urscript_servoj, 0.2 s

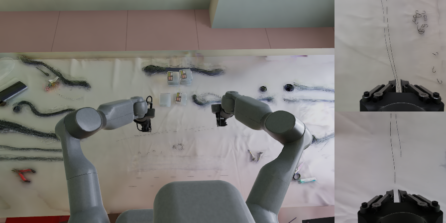R joints 37 57 -118 69 46 -13 -45, 547 -305 61, 1 -1 -100, 100 5 1, 12. L joints -35 -76 114 -70 -62 17 36, 520 80 70, -2 -20 -98, -100 7 0, 12. Camera 58 22 1312, 42 -3 -91, -3 -100 2
servoj([0.6470, 0.9919, -2.0627, 1.2013, 0.8038, -0.2246, -0.7780]) # right
rq_move(220) # right
servoj([-0.6117, -1.3290, 1.9839, -1.2211, -1.0863, 0.2904, 0.6323]) # left
rq_move(220) # left

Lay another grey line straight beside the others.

servoj([0.6405, 0.9977, -2.0610, 1.1985, 0.8029, -0.2221, -0.7748]) # right
rq_move(218) # right
servoj([-0.6122, -1.3290, 1.9827, -1.2215, -1.0864, 0.2901, 0.6317]) # left
rq_move(221) # left
